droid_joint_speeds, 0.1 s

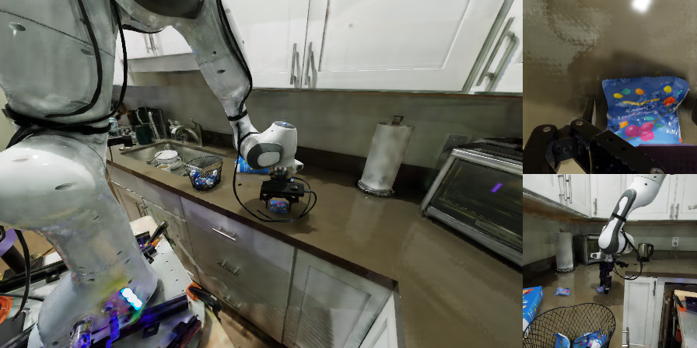R joints -8 20 1 -138 16 162 -60, 509 -61 3, 8 7 -99, -64 77 0, 88. Camera 49 -421 448, 63 63 -45, 71 -70 1

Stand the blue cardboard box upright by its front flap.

[-0.01, 0.00, 0.00, -0.01, 0.00, 0.01, -0.01, 0.00]
